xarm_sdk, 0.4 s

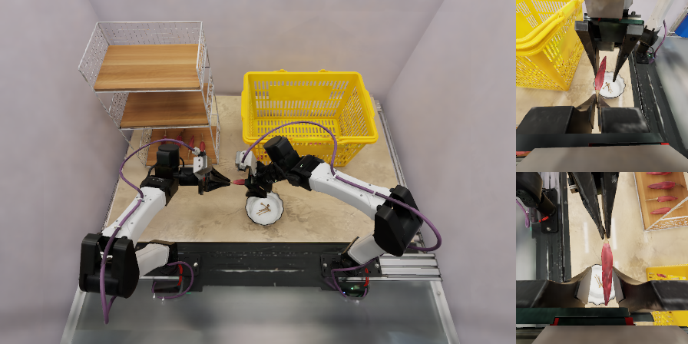R 218 42 161, 2 80 -60, 100 -6 -4, 44. L 229 113 179, 12 -98 -18, -99 -12 2, 4. Camera -162 17 957, 48 -1 -88, 0 -100 1
right.set_servo_cartesian([217.7, 41.6, 161.3, -176.4, -53.1, 83.8])
right.set_gripper_position(437)
left.set_servo_cartesian([229.4, 112.9, 179.2, 173.7, -79.4, -76.9])
left.set_gripper_position(45)

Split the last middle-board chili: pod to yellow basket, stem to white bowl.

right.set_servo_cartesian([227.3, 62.5, 173.3, -179.0, -54.7, 84.8])
right.set_gripper_position(444)
left.set_gripper_position(32)
